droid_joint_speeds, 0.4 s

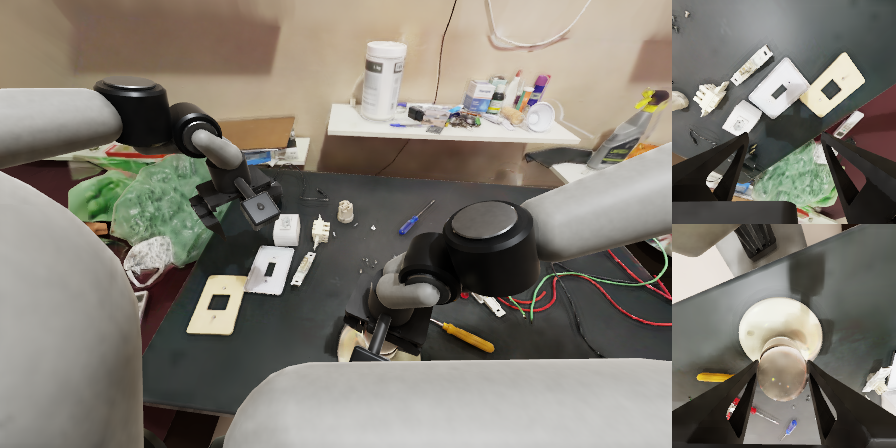R joints -91 45 -105 -143 -14 26 -60, 233 -13 75, -2 1 -100, 43 90 0, 57. L joints -65 76 -63 -119 -12 -17 -77, 417 219 134, -1 0 -100, -64 77 1, 89. Torso joints 480. Base. Camera 66 60 487, 70 -1 -71, -1 -100 0

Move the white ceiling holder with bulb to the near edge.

[0.01, 0.01, 0.00, 0.01, 0.00, -0.01, -0.01, 0.44, 0.00, 0.00, 0.00, 0.00, 0.00, 0.00, 0.00, 0.01, 0.000, 0.000, 0.000, 0.000]
